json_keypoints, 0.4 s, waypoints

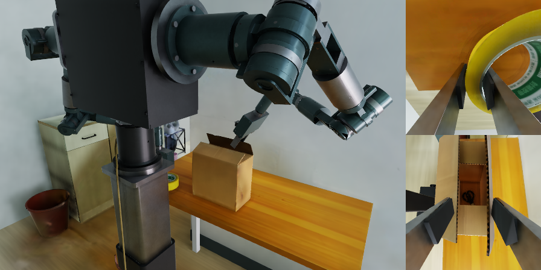R 526 -39 278, -2 50 -86, 100 3 0, 50. L 396 305 48, -1 -1 -100, 1 -100 1, 18. Base. Camera -370 -562 685, 74 58 -34, 62 -78 0
{"right": {"points": [527.7, -99.0, 381.4, 490.5, -39.5, 277.9, 560.9, -37.6, 277.6]}, "left": {"points": [397.0, 306.0, 167.7, 396.4, 286.2, 47.8, 395.9, 324.2, 47.6]}, "base": [0.0, 0.0, 0.000]}

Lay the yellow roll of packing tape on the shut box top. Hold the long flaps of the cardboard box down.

{"right": {"points": [515.2, -104.4, 377.9, 477.8, -44.9, 274.4, 548.2, -43.1, 274.0]}, "left": {"points": [397.3, 305.8, 167.6, 396.3, 295.1, 47.7, 396.0, 315.1, 47.5]}}
